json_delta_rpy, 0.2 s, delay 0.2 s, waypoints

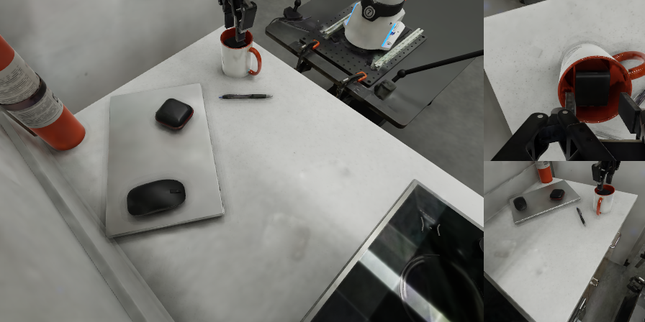R 487 -127 121, 2 -2 -100, 21 98 -1, 47. Camera 861 312 530, -32 -35 -88, -74 67 0

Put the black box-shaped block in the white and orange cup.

{"arm": {"position": {"x": -1.5, "y": 1.3, "z": 52.0}, "rotation": {"roll": 0.6, "pitch": 1.0, "yaw": 0.1}, "grip": 1.00}}
